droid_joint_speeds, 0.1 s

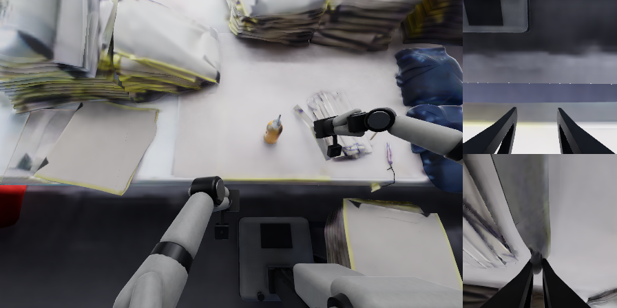R joints -72 29 -78 -83 -65 -35 -41, 519 -48 94, 41 6 -91, -23 97 -4, 9. L joints -94 80 -112 -109 -66 -49 -21, 221 322 90, -2 0 -100, 0 100 0, 40. Camera 162 297 754, 35 0 -94, 1 -100 0

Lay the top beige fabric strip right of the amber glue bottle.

[0.26, -0.20, -0.08, 0.08, -0.10, 0.33, -0.06, 1.00, 0.00, 0.00, 0.00, 0.00, 0.00, 0.00, 0.00, 0.56]
